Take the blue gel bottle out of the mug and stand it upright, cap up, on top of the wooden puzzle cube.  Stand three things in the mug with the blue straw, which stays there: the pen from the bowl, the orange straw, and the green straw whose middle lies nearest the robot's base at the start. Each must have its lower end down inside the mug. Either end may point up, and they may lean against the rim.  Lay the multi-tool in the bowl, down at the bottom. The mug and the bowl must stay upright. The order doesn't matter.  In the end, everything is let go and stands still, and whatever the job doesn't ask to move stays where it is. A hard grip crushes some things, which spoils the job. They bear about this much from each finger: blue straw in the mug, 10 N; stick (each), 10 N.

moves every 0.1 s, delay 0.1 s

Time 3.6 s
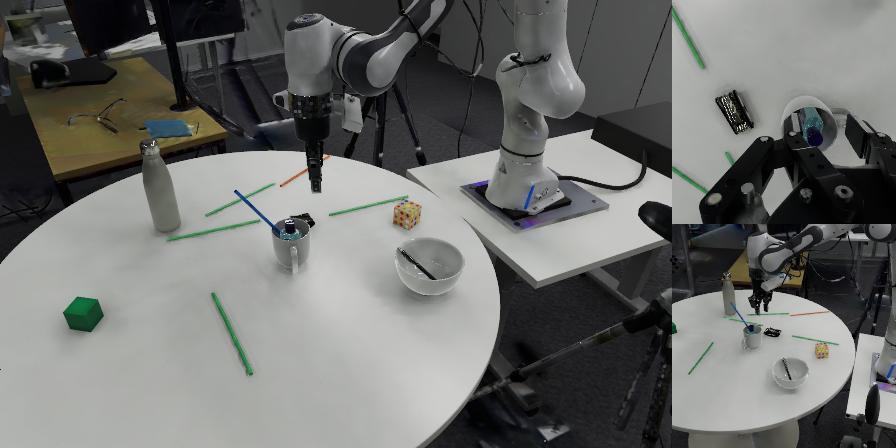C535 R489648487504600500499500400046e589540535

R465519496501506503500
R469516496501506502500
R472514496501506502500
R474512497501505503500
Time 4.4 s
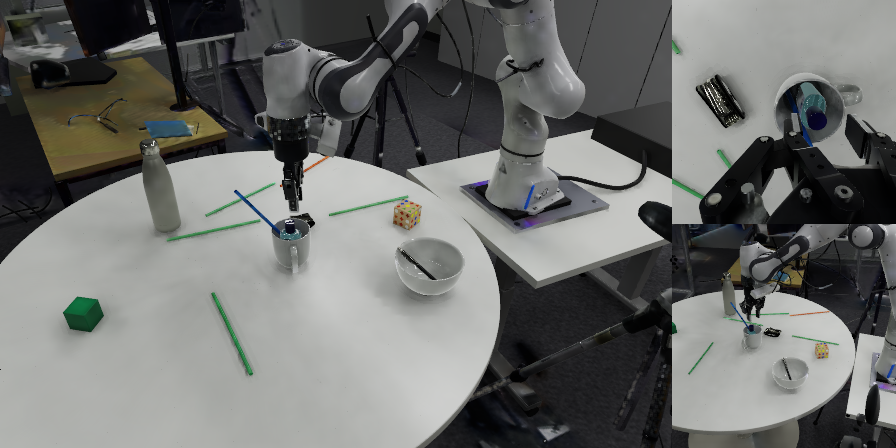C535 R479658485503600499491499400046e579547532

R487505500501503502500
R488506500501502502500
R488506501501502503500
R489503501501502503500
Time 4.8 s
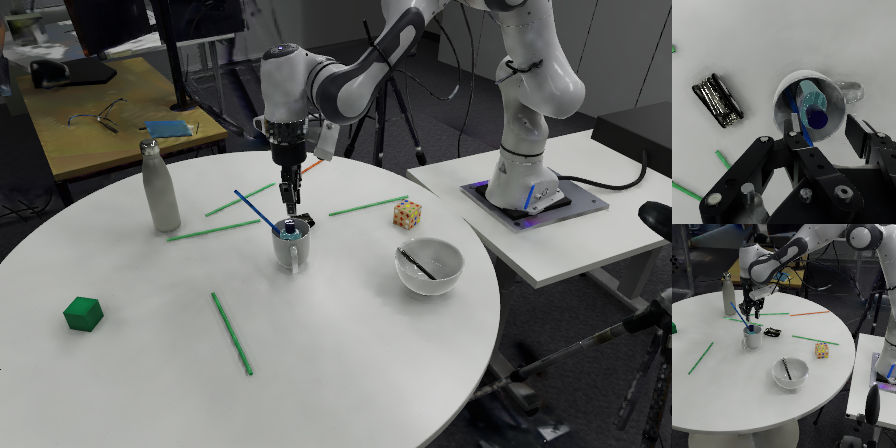C535 R478660485502600499490499400046e578548532

R490501501501502502500
R491499501
R491498501
R491498501
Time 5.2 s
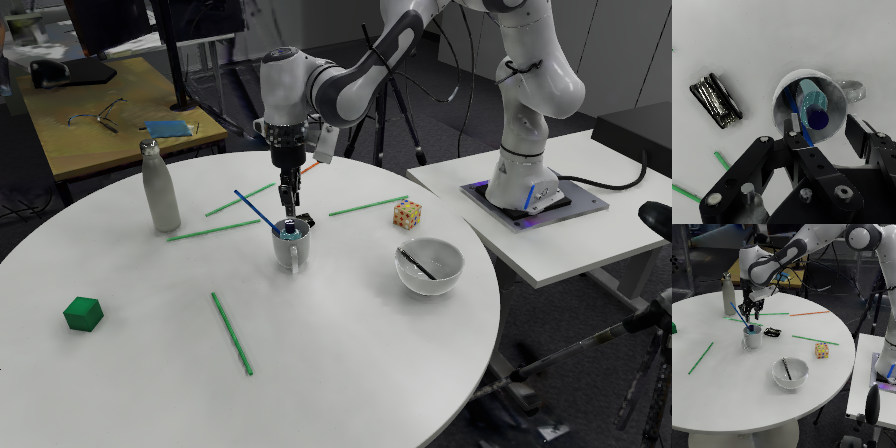C535 R478660485502600499490499401046e578548531

R491498501
R492498501
R494499501
R497500501
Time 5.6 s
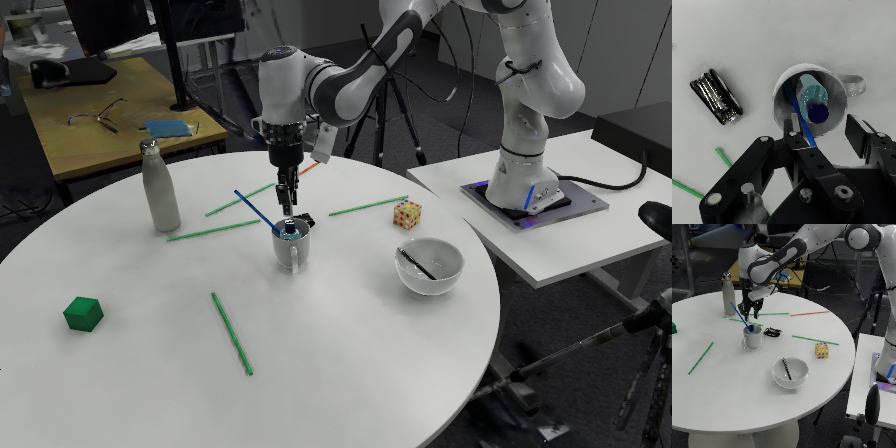C535 R476660485501600499488499401046e577549531

hold
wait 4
R501507498
R501514497
R501520497
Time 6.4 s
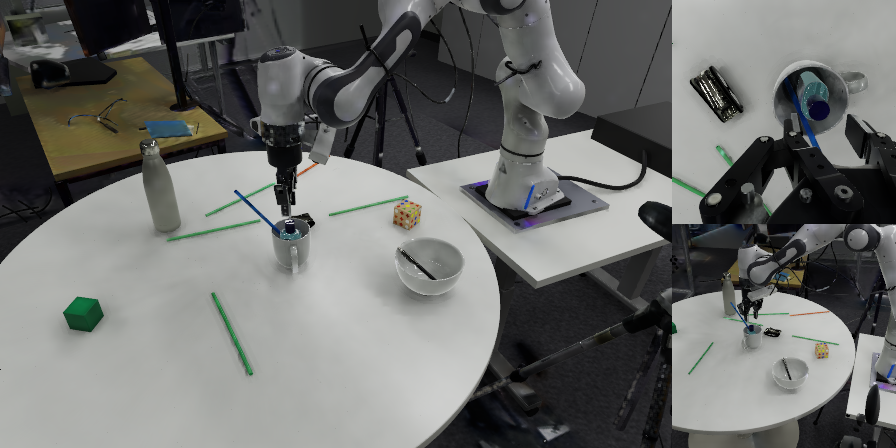C535 R476661485501600500488500401046e576550531

R500522498
R500521499
R500517500
R500513501
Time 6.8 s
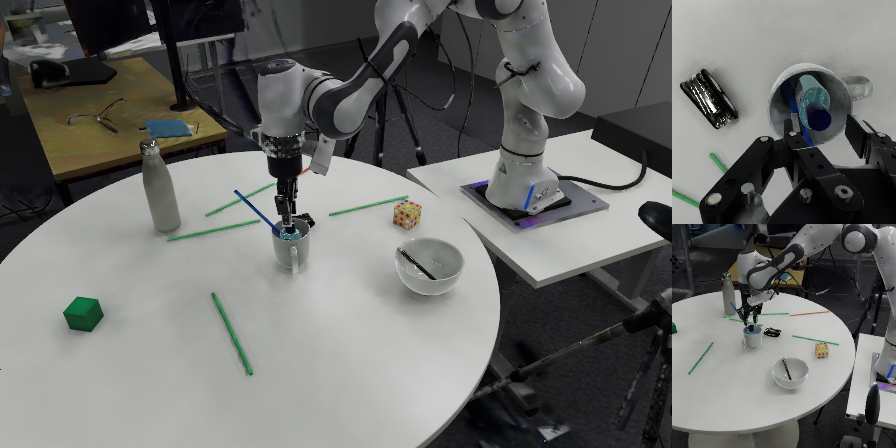C535 R476667484501600500489500401046e574552530

R501511501
R501510501
R501510501
R502509501
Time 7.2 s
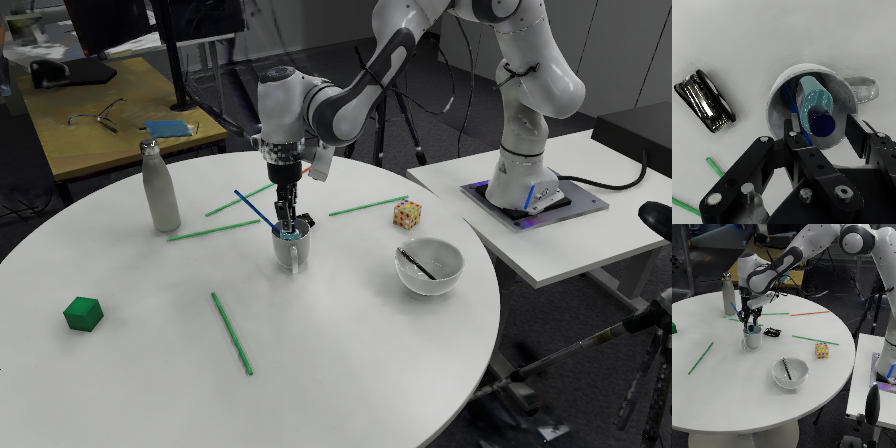C535 R475670484501600500489500401046e573553529

R502507501
R502504501
R502502501
R502501501
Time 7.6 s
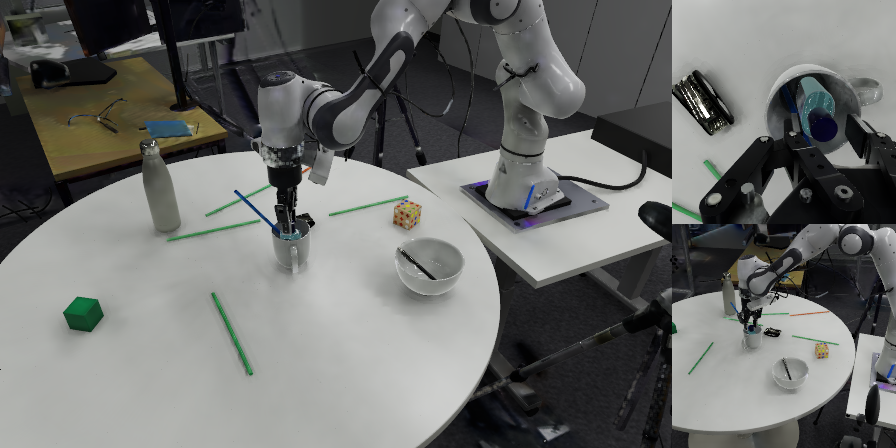C535 R475672484501600500489500401046e573554529

R502501501
R502501501
R503501502500500501460
R503501502500500500460
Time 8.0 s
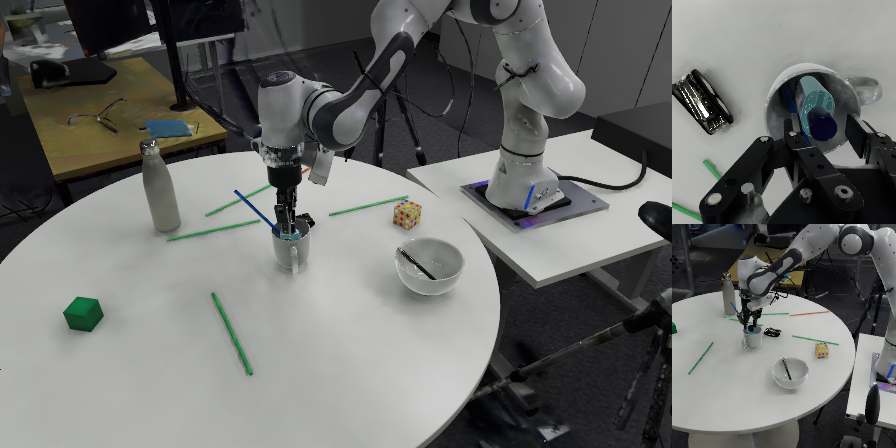C535 R475672484501600500489500401042e573554529

R503500502500500500460
R502498501500500500469
R502497501500500500477
R502497501500500500477
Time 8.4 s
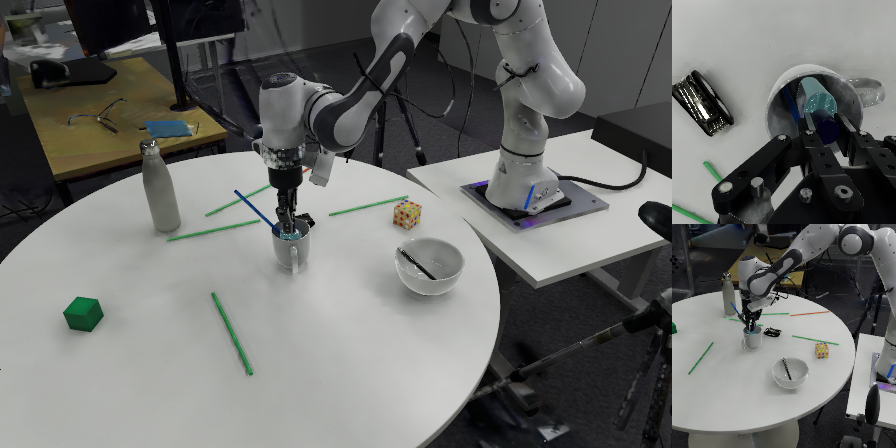C535 R475672484501600500489500401023e573554529

R502497501500500500477
R502497501
R501497500
R500497500
R500498500
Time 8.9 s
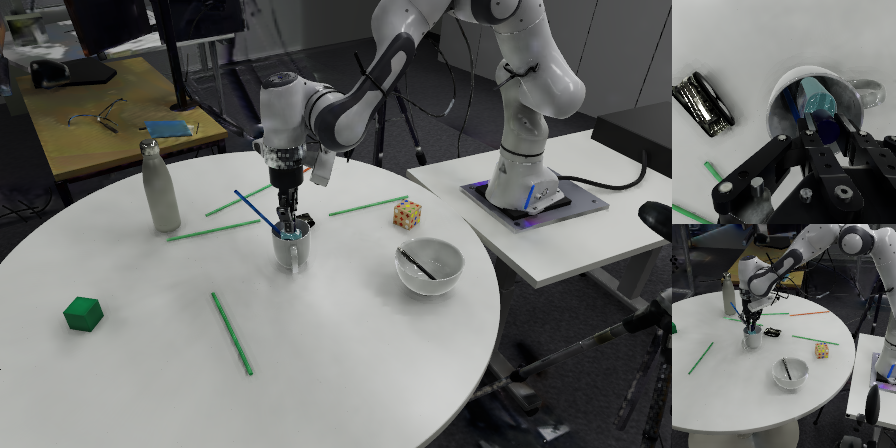C535 R476672485501600500489500401023e573553529

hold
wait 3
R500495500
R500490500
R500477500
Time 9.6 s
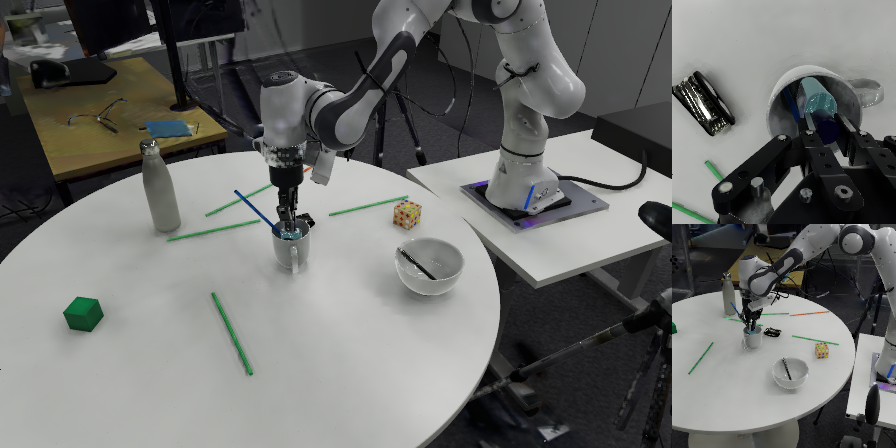C535 R476671485500600500489500401023e574552530

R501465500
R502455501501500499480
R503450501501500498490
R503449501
